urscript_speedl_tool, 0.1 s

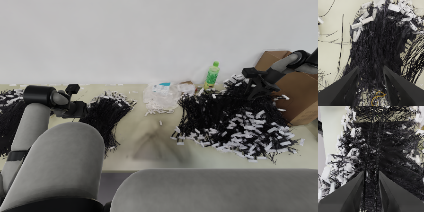R 396 380 427, -34 94 0, 3 0 100, 29. L -367 469 403, -1 87 49, 100 0 3, 48. Base. Camera 582, 0 72 69, 100 0 0

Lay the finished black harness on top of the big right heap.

speedl(in_tool([-0.029, 0.003, -0.011, 0.00, 0.00, 0.00]), a=5) # right
rq_move(255) # right
speedl(in_tool([0.000, 0.000, 0.000, 0.00, 0.00, 0.00]), a=5) # left
rq_move(114) # left
set_base([0.000, 0.000, 0.00])
